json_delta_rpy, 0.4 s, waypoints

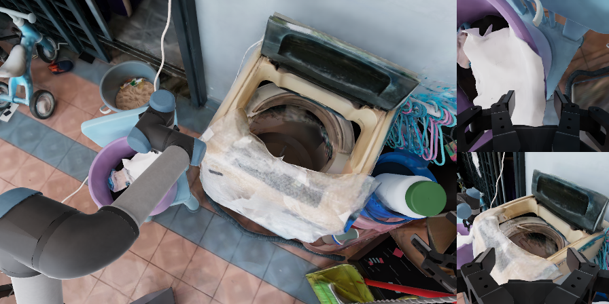R 443 -364 1077, 71 57 -41, 63 -78 0, 85. L 652 347 620, -20 17 -97, 74 -62 -26, 47. Camera 326 27 1666, 32 6 -95, 18 -98 0

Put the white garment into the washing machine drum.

{"right": {"position": {"x": -0.2, "y": 0.0, "z": 0.3}, "rotation": {"roll": -0.1, "pitch": 0.0, "yaw": 0.0}}, "left": {"position": {"x": 0.4, "y": 0.8, "z": 0.1}, "rotation": {"roll": -0.1, "pitch": 0.2, "yaw": 0.0}, "grip": 0.00}}
